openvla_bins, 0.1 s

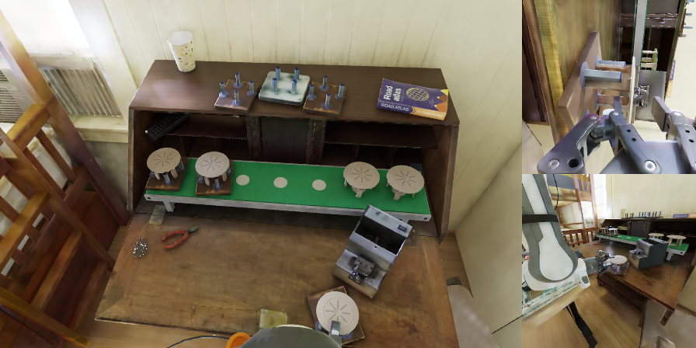R 176 376 827, 24 -66 71, -1 -73 -68, 40. Camera 947, -4 -63 -77

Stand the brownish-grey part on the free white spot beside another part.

128 128 128 128 128 128 116
